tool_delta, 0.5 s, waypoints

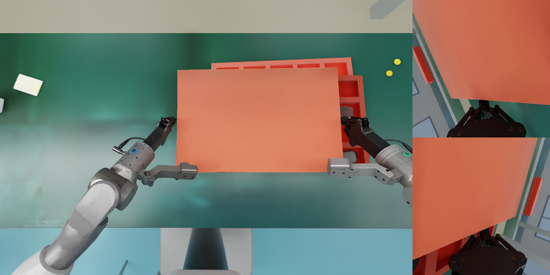R 380 629 122, -27 64 72, -25 -76 60, 0. L -95 633 121, 37 65 66, -33 76 -56, 0. Camera 735, 0 99 11, 100 0 0

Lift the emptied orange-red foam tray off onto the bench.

R539511510500503499500 L482507486501501500500
